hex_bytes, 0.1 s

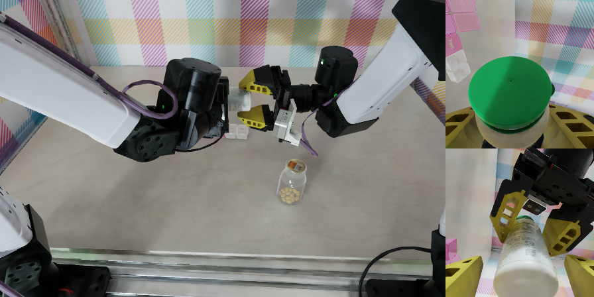R 38 322 478, -100 1 -5, 0 -98 -17, 76. L -7 319 479, 31 31 90, 0 -95 32, 49. Camera 479, -1 69 72, 100 1 0

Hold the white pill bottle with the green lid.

8008008008008008002BF8008008008008008008AA
